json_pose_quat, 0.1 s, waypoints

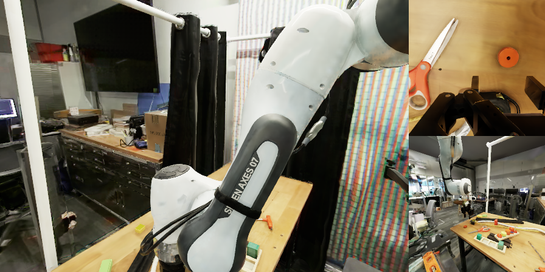R 433 282 106, -2 0 -100, -28 96 1, 55. Camera 136 468 606, 71 -65 -25, -68 -74 -1
{"arm": {"position": [0.433, 0.282, 0.106], "rotation": [0.009, 0.139, -0.990, -0.003], "gripper": 0.055}}

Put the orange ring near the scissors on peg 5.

{"arm": {"position": [0.421, 0.307, 0.086], "rotation": [0.000, 0.126, -0.992, 0.000]}}
